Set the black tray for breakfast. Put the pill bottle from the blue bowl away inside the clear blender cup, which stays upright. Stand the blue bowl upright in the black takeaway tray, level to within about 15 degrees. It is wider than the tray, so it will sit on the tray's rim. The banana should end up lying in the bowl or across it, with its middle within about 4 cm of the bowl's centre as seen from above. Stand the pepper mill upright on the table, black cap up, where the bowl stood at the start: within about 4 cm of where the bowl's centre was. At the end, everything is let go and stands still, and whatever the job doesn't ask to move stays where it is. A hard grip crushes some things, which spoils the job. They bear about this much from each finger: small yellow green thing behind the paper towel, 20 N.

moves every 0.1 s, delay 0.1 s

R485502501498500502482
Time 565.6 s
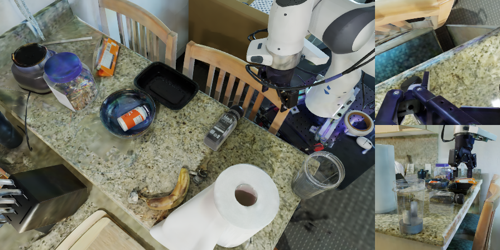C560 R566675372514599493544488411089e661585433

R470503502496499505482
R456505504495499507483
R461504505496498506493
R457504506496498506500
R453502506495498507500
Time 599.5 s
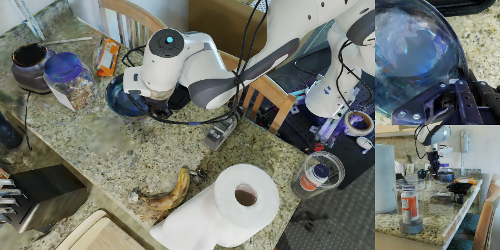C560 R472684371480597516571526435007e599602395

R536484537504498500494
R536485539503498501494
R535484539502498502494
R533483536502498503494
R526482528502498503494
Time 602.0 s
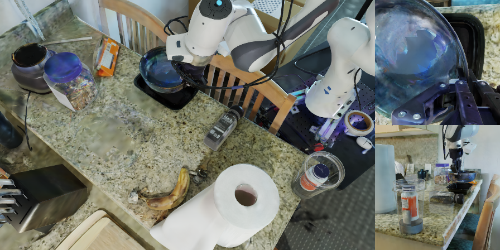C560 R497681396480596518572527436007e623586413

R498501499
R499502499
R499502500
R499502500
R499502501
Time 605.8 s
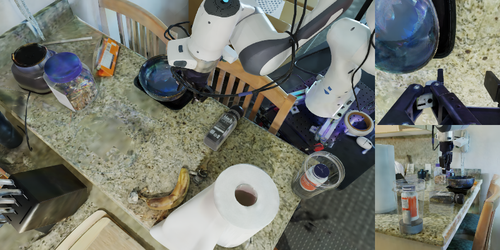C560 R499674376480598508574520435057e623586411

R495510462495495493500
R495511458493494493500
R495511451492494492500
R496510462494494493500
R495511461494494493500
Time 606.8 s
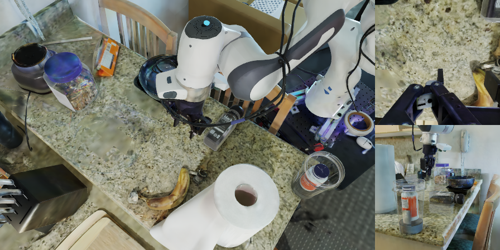C560 R497679348489599491579504439057e613592401

R494516453491493493500
R494513463493494494500
R493516462493494494500
R493517460492494494500
R494518457492493494500
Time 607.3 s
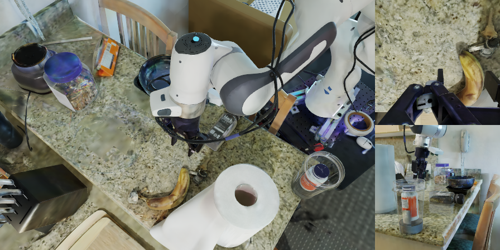C560 R495683335493598483581495442057e608596396

R494516464493493494500
R495516468494494494500
R495515472494494495500
R496514474494495495500
R497513477494495496500
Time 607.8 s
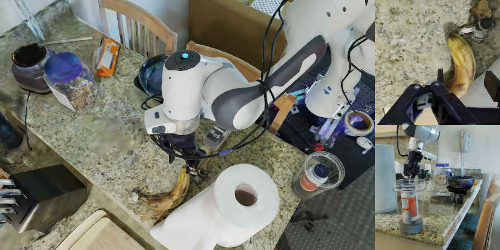C560 R494687324497597476583489445057e603601392

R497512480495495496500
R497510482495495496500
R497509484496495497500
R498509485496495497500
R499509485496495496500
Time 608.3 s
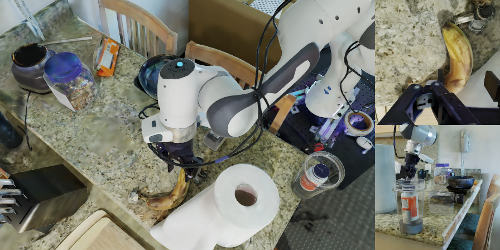C560 R493690319499596472583485447057e600604390

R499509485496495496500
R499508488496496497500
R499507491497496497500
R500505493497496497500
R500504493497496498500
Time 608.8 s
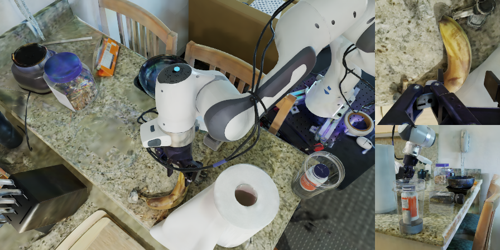C560 R493692317500596471584484448057e598605389

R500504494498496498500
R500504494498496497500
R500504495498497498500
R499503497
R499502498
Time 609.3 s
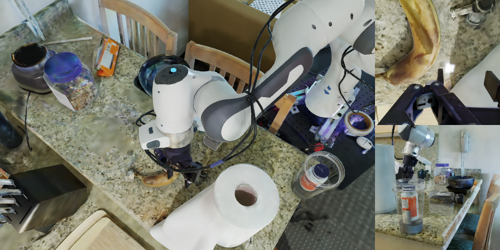C560 R493692315503595469585481450057e597607389

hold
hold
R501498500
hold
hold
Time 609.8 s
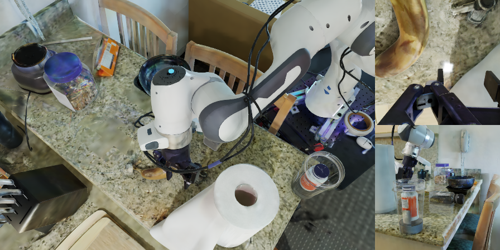C560 R493693315503595468585481451057e596607389

R501500501
R501500501
R501500501
R501500501
R496499516505500499500
R490499530509500499500
R487498534510500499500
R481498540512501500500
R479499542514501500500
R480501535513501500500
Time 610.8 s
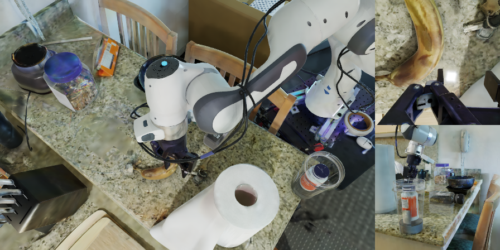C560 R491692324505597476585483451057e595608390

R482510527511501500500
R485518519508502501500
R489529510506502501500
R492537504505502501500
R493538500504501502500
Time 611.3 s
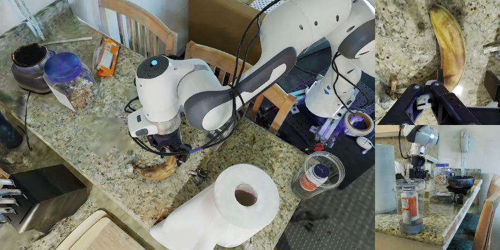C560 R488696333507599485585486450057e592611390

R493537498503501503500
R494528497502501503500
R495520497502501503500
R496511498502501503500
R496506498501501504500
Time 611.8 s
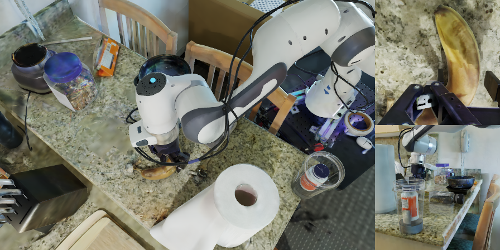C560 R487706333508599487585486449057e590614388

R496504499501501504479
R497503499501501503479
R498503500501501503481
R498503500501501503491
R499503500
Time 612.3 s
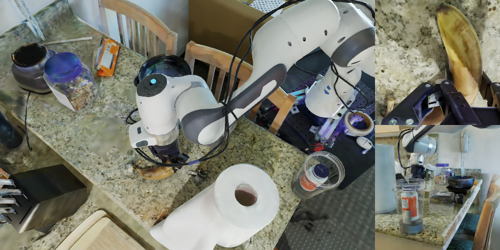C560 R486707332507599486585487449036e590615388

R500504501
R501501502
R501498502
R501491503
R500485504
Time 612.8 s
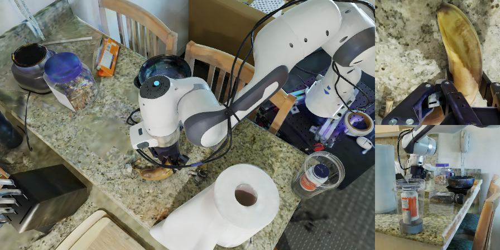C560 R486707332505599487585489449036e590614387

R500474505
R500463507
R500449508
R500440510
R500451509
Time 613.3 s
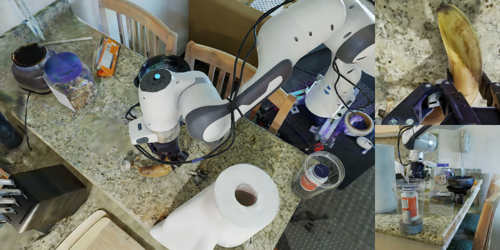C560 R485700333503599487585491449036e592612388

R499466507
R500482505
R500491503
R500492502
R500492502
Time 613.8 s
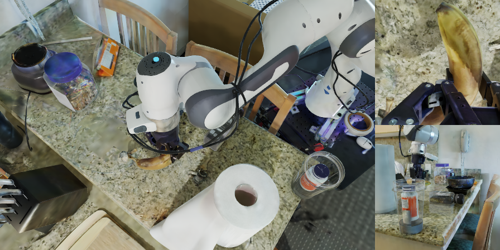C560 R485692334503599487585490448036e593610390

R498493502
R497495501
R497498500
R497501499
R498502499
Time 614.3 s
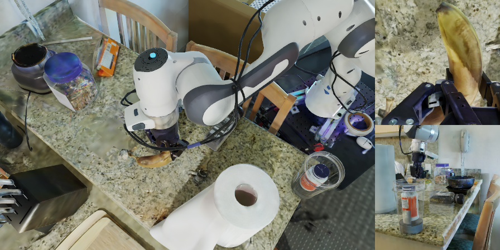C560 R485689335505599487585489448036e593610390

R499502499
hold
hold
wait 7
R502495515502500501500
R502491529504500502500
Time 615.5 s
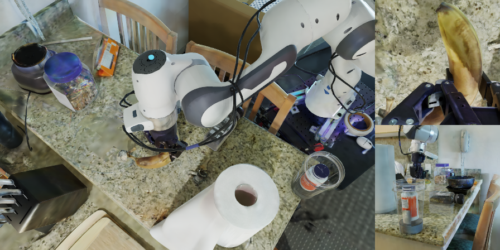C560 R485690335505599488585489448036e592611390

R502489541505500503500
R506486548506500503500
R509485550506499503500
R510486549506499504500
R510486548505498504500
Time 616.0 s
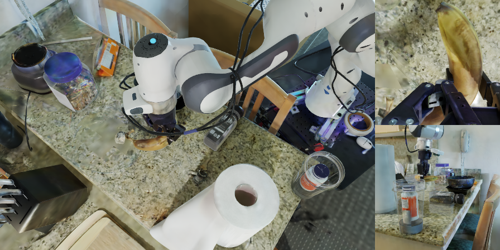C560 R483686349501600495583496445036e595607393

R510487548505497504500
R508488547505497505500
R507488547505497505500
R507488547505496505500
R507489545505496505500
